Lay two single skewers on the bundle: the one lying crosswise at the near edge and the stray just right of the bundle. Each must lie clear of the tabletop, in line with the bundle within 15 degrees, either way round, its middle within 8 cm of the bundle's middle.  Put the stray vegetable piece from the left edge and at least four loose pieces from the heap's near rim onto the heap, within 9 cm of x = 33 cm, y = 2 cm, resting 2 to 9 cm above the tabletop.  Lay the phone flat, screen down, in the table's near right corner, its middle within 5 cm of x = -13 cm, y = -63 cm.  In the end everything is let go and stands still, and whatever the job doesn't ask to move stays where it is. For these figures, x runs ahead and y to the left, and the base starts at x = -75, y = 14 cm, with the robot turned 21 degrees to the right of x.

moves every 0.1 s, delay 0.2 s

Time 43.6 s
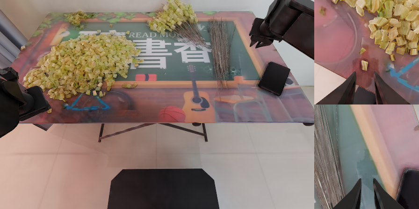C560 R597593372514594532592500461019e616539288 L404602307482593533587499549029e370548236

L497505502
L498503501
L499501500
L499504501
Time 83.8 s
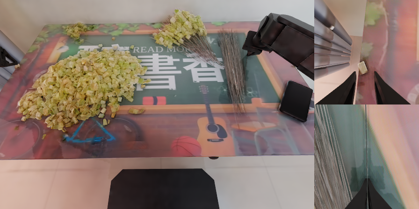C560 R600608377513594532592501461001e611546290 L349602360495585553599499512029e376538264

R500498498500483499499 L499507504500490500500
R503488497500486499499 L506510508500490499500
R504477497500488499499 L511511510501492499500
R494472491501493499499 L511508507501496498500
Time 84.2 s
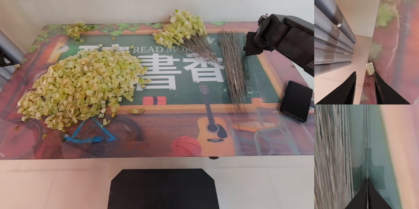C560 R598608377506594534598501479001e613545288 L345603360487585551597501523029e376538265

R491468486503499498499 L508504503
R486471486503498499499 L504500501
R482481484503497499499 L503501500
R485488483503498498499 L504501501
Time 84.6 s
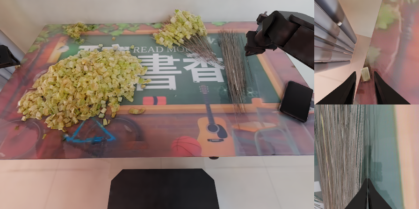C560 R593603371503595532599502486001e617543285 L347605362484585551596500529029e378540267

R488493482502498498499 L504501501
R493492486502499498499e506504491 L504501500
R498490491503499498499e505502493 L503501500
R500494496503500499499 L501503501
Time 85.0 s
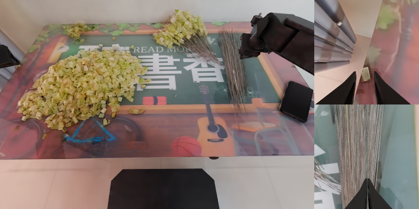C560 R584602364502595532599502488001e619544283 L347605362485585551596500529029e378540267

R504494499503501499499 L499504501
R506497500503501498499 L499506501
R505498499 L497505500
R504496500 L496505500
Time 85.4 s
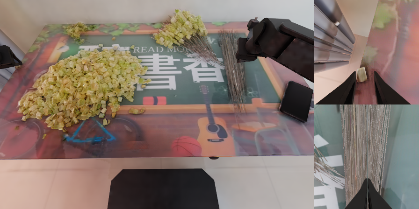C560 R582604361502595532599502489001e619546282 L349606363486585552596499528029e378541267

R504496501503500499499 L496506500
R503496501 L497507499
R504496501 L498505499
R505495501 L496503499
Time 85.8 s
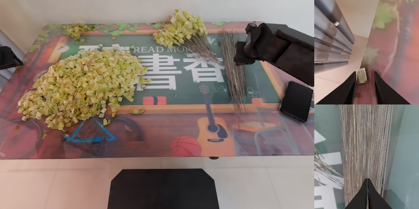C560 R581606360502595532599502489001e619547281 L349607363487584552596498528029e379541268

R506495501 L496502498
R506494502 L496502499
R505494502 L497501499
R506494502 L497501499
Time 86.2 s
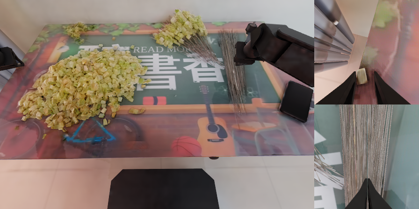C560 R581606360502594533599502489001e619548281 L349608363487585552596498528029e379542269

R505494502 L498501499
R506495502
R505496502
R503496502
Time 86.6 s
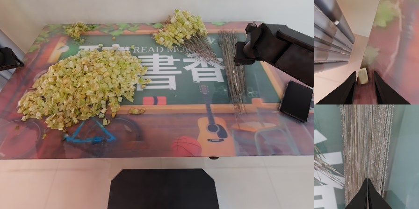C560 R581605360502594533599501489001e619548281 L348608363486585552596498528029e379542269

R501497502
R501498501
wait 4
R500499501500500500515 L500500500500500500477
R500499501500500500515 L500500500500500500477
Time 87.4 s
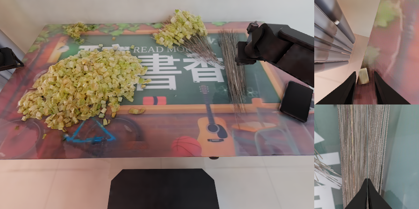C560 R582605360503594534599501489001e620547280 L348608363486585551596498529029e379542269

R500499501500500500512 L501498499500501500489
L501498499500501500492
L501498499500501500492
L500498499500501500492
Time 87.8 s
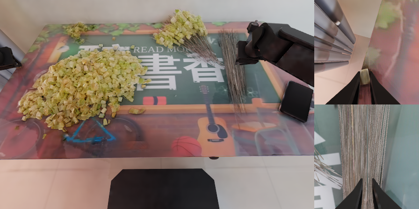C560 R582605360503594534599501489015e620547280 L348608363485584552596499529015e379541269

L500498499
R502491498500501500500 L500486498
R503481496 L500474498
R512478487501504499515 L507466499502505500490
R520482478502507499515 L510464496502509500490
R518490476501505500508 L512467497502509500490
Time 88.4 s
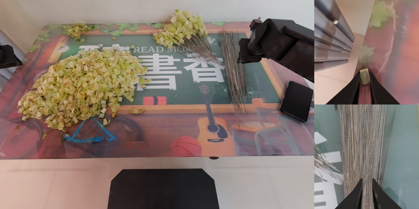C560 R584601359504594533599501486018e621545279 L351605363487586550596499527015e378540267

R517495474500505501516 L517476498503510500490
R517499471499507501515 L523482498503513499490
R518498470499507501508 L522485496502513499490
R519497470499507501516 L519489493500511500490
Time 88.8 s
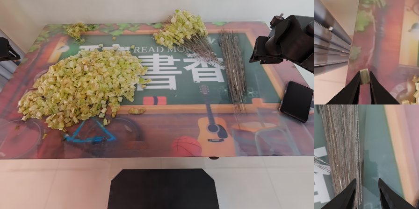C560 R593595351509593535597499476039e628542272 L358596363494585552599499512015e375537263

R519497469500507501515 L520489492500512500490
R518498470500506501508 L521489492501513500490
R519498470499506501516 L520490492501512500490
R519497470500507501515 L520490491500512500490
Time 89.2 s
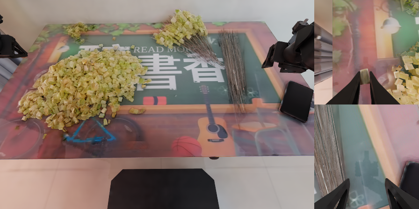C560 R602593340514593534593499464057e634539262 L369593362505585553600499493015e373536260

R519497471500507501508 L520490492500512500490
R519497470499507501516 L520490493501512500490e497501493
R520496471500507501515 L520489493501512500490e498501494
R520497471500507501509 L520489495501511499490
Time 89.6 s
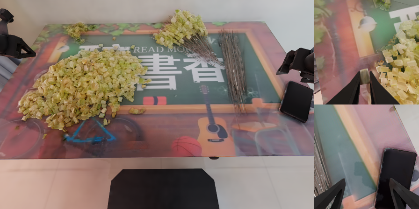C560 R612591329517593533589500454075e639536252 L379591360514585551597499475015e373535259

R523505473499508500513 L524490496501513499490
R523512476499507500513 L527490497502515500490
R518514480498506501507 L523490498502512500490
R513521492499503501500e500512491 L527492499502513500490
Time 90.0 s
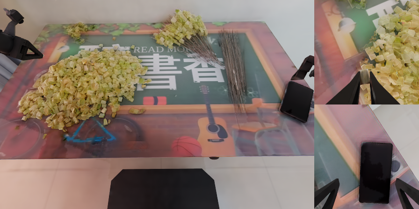C560 R621591319521592532583501444095e643532242 L388590357524585547590498457015e373536259

R509530505e496522499 L535495498501517499490
R506531503498502501500 L529497500501512499490
R498519499497502502500 L530498500501512499490
R499508498 L532499497501516500490
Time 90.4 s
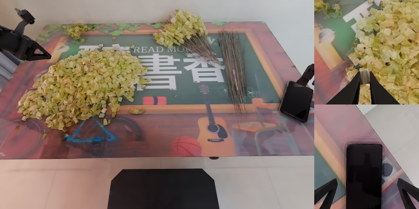C560 R627597318522592533581501442098e643534238 L398589355532585542581498441015e373536260

R498507498 L526498500502512500490
R498507498 L525497501502510499490
R498507498 L523498498501511499490
R497507498 L523498500501511499490
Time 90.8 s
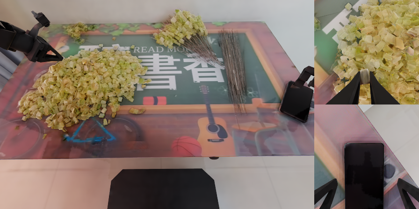C560 R627599318522592532581501441098e643536239 L408591354539585536569499428015e375537264

R497506499 L520498501501509499490
R498504499 L513498502501506500490
R500502499 L508498502501504500490
L508497502501503499490
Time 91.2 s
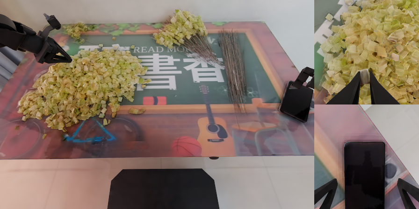C560 R627600318522593531581501441098e643537239 L417592352544585530558499419015e377538267

L507498502501503500490
L507498501501504500490
L508497501501504499490
L507497502501503499490
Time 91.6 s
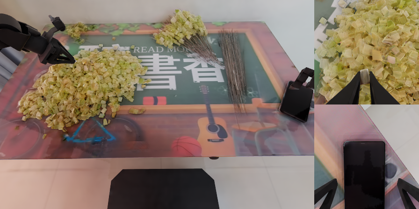C560 R627601318522593531581501441098e643537239 L420592352545585528554499416015e378539268

L503497503
L500497503
L499496503
L499497503
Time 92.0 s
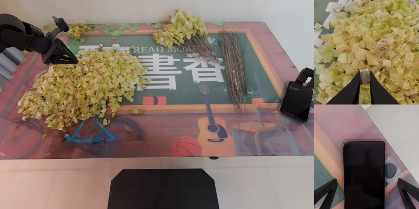C560 R627601318522593531581501441098e643537239 L422593352547584526550499414015e379539269

L499496503
L499496503
L500497502
hold
hold
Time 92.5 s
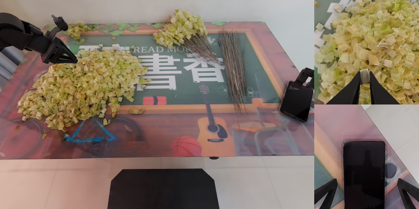C560 R627601318522593531581501441098e643537239 L422592352547584527551499414015e379539269

hold
R500507503 L501499501500500500515
R501513507 L500499500500500500515
R499512505 L501490500500500500512
R499506502 L500483500
L500484501
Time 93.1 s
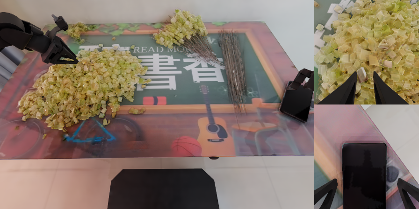C560 R627604319522593530581501441098e642538240 L422592352547584526551499414027e379539269

R501502502 L500487498
R501505502 L499490496
R500507501 L498488496
R499507501 L496489496
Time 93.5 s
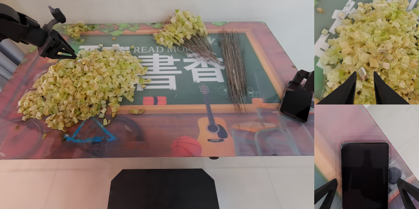C560 R627605319522593530581501441098e642539240 L423586353547584526551499414028e379537270

R498505502 L495492495
R499505502 L493492496
R499506501 L493491496
R499505501 L493491496
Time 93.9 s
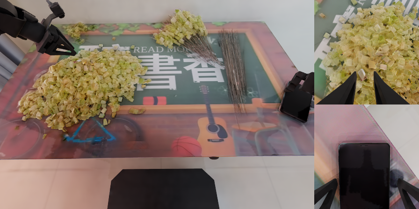C560 R628607320522593530580501441098e641541240 L424583354548584526550499413028e379536270

R499503501 L493495495
R499501501 L494498495
L494500495
L494500495
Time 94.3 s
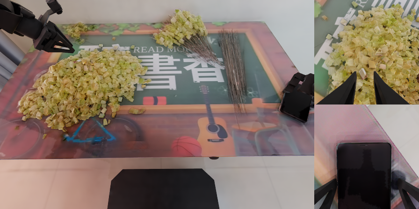C560 R628608320522593530580500441098e641541241 L424581354548584526550499413028e378535270

L493500495
L493500495
L495500496
L498500497
hold
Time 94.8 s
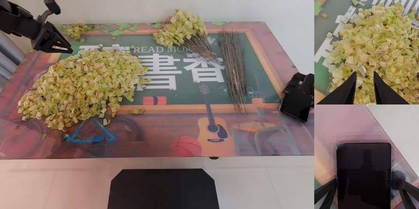C560 R628608320522593530580500441098e641541241 L422580353547584527550499414028e378535270

hold
hold
hold
hold
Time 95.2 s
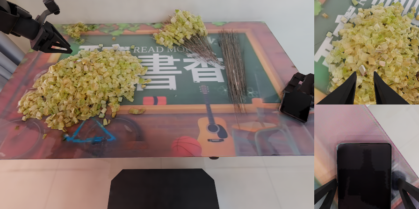C560 R628608320522593530581500441098e641541241 L422580353547584527550499414028e378534269

R499501501500500500471
R499501501500500500471
R498500501500500501483
R499500500500500501489
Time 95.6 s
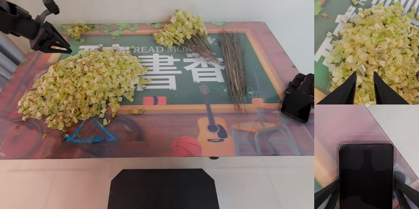C560 R628608320522593531580500441084e641542241 L422580353547584527550499414028e378534269

R499500500500500500489
R499501500500500500489
R499488500 L508497498500500496500
R498476500 L516495496501501492500
R494464502503497501490 L522495493501503490511
R494454506507495501490 L525495491501502488511
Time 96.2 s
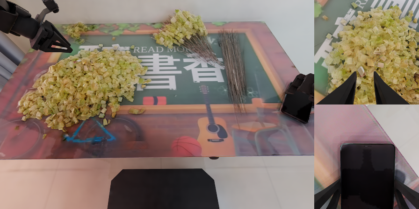C560 R627608319521593529580501440081e641541241 L424579352550582527550498414028e377535269

R496451505508495501490 L524491493502502488506
R488456507511493503490 L528490490502503487508
R478465507513490505490 L532488491502503485508
R484477502509493503490 L524492492501503489505
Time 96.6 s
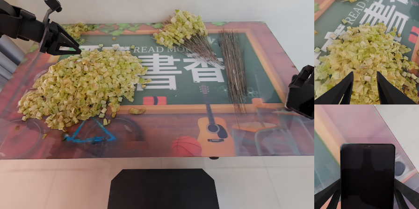C560 R621596320514593535584508446081e643536239 L434577349564572526546490412040e377537267

R484481500508493503490 L524492493502502489508
R480476504512491505490 L533488492502502484508
R486479501509493503490 L528493491501503488505
R487479501508493502490e501498489 L529493492502503488508
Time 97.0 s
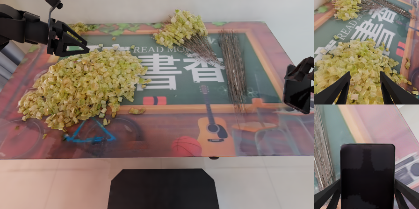C560 R611590322500587549588523459081e644535234 L444572346577558526542484411050e377540266

R480477504511491504490e501500488 L536487493502503484508
R483481503509493504490 L533492492501504488500
R479484502508493505490 L535492491502505487508
R475480505512491506490 L537488491502504483507
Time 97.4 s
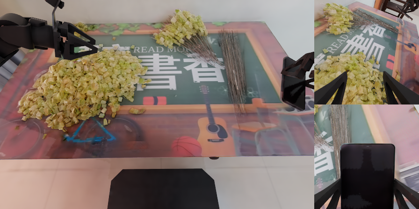C560 R603584323488581558590533473081e644536230 L453569342586544525537478410059e377544264

R479483503509492505490 L532492492501504487500
R480484502508493504490 L534492491501504487508e513525504
R475480505511491506490 L536486492503503484508e515529504
R479483502508493505490 L533490492502503487505
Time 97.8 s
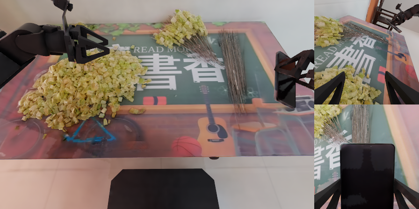C560 R594580324475572565590542487081e644537228 L463566339593528522529474408067e380549265

R480485501508493505490 L533492491502504487508
R474480504511490506490 L533487492503503484508
R480484503508493505490 L530492492501503488500
R480484504509494505490e496516500 L533492490501504487508
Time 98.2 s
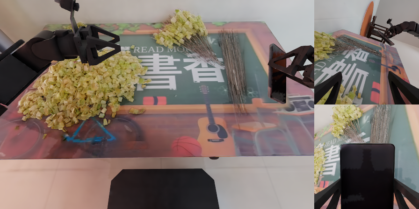C560 R585575325461561569586551504081e643541227 L473562336598509520522472407078e384557266

R476480505512491506490e494519501 L533487491502503484508
R481483504509493505490 L530492491502503487500
R485483505509494504490 L531492490502503487508
R479477508513492505490 L532487492502502484507
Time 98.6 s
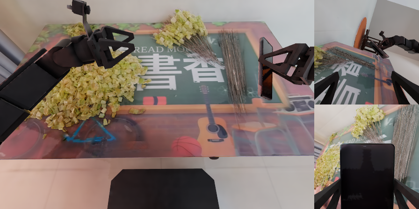C560 R574571325447549569579558520081e641548227 L484558333598491516513470406087e391566267

R483483507510495504490 L529490492501503487500
R481486506509494505490 L529491490501504488507
R475482506512490506490 L528489492502502486507
R483485507508494504490 L523492495501501489500
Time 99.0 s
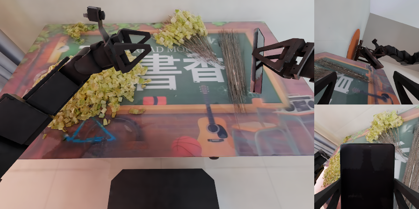C560 R565565327436535568571560536081e638555229 L494555330596474513504470405095e399574269

R484487506508495504490 L513498498499501495500
R477483505512491505490 L501499502
R483486506508494505490 L499499503
R482487506507494505490 L499499503
